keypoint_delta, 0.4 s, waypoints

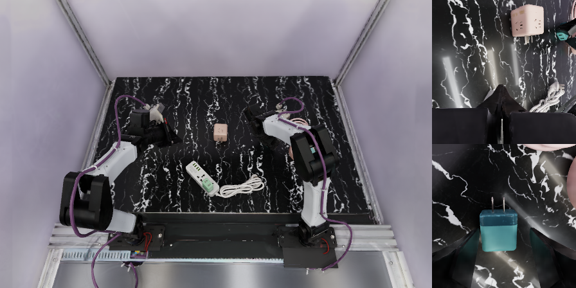R 211 933 549, 45 80 39, 71 -7 -70, 65. L -156 835 501, 58 60 55, 77 -62 -14, 0. Camera 955, -1 87 50, 100 2 0

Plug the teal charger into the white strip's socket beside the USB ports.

R470532470547397564551405555 L500500500500500500500500500
